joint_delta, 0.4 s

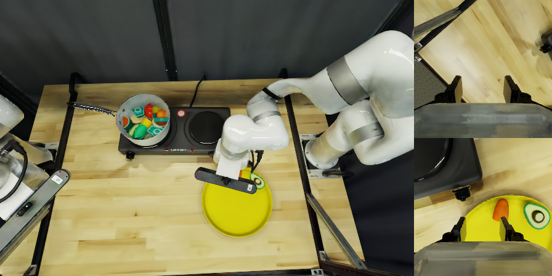R joints 8 -7 -32 0 39 -64, -56 -172 94, 0 0 -100, -31 -95 0, 52. L joints -37 -40 -39 0 79 0, -171 308 285, 0 0 -100, 80 -60 0, 59. Camera -299 -82 886, 40 -2 -91, -4 -100 1

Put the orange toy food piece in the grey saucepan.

R537506573498422536499 L500500500500500500501
